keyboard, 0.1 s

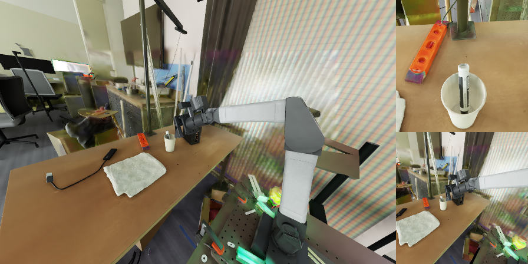R -52 282 533, -63 53 57, 67 1 74, 74. Camera 438, 5 43 90, 99 -12 0

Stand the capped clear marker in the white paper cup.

esc
